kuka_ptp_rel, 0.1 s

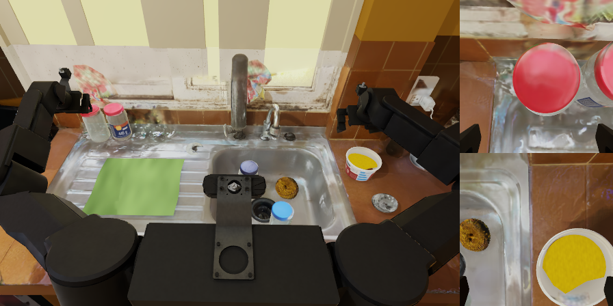R joints -88 59 85 -89 -86 -31 73, 532 -386 337, 38 -2 -92, -2 -100 1, 99. L joints 74 -52 -53 47 68 -9 -62, 625 540 337, 62 2 -79, 3 -100 0, 84. Camera -185 6 907, 72 1 -69, 1 -100 1

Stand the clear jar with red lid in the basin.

R: GRIP(100.0)
L: PTP_REL {A1 -1.03, A2 0.99, A3 -0.04, A4 -0.30, A5 -0.51, A6 2.98, A7 0.84}
L: GRIP(83.6)
